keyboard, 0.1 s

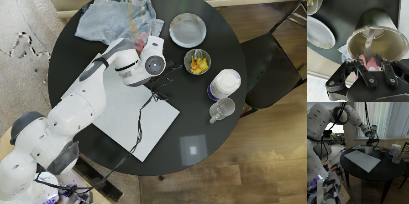R -27 1163 471, -9 87 49, -86 18 -48, 50. Camera 1327, 0 98 19, 100 0 0

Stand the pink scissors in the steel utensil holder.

> d4 r13 s10 i1 j1 z23
